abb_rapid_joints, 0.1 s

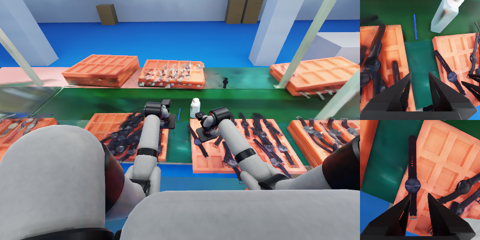R joints -3 2 -21 -100 4 82 0, 520 -56 78, 30 12 -95, 37 -93 0, 38. L joints -1 -2 -4 -104 -7 75 -19, 584 113 115, 48 -27 -83, -20 -96 19, 39. Torso joints 703. Base. Camera 64 58 683, 70 1 -72, 0 -100 -2
T_ROB_R: MoveAbsJ [-3.2,2.4,-20.7,-99.9,4.0,82.0,-0.1], vmax, fine, tool0;
T_ROB_R: g_MoveTo 37.8;
T_ROB_L: MoveAbsJ [-1.0,-2.0,-3.8,-104.2,-6.8,74.6,-18.9], vmax, fine, tool0;
T_ROB_L: g_MoveTo 39.4;
Set_torso [702.8];
Set_base [0.0,0.0,0.0];

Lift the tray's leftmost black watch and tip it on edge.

T_ROB_R: g_MoveTo 37.5;
T_ROB_L: g_MoveTo 40.0;
Set_base [-10.0,2.6,0.0];
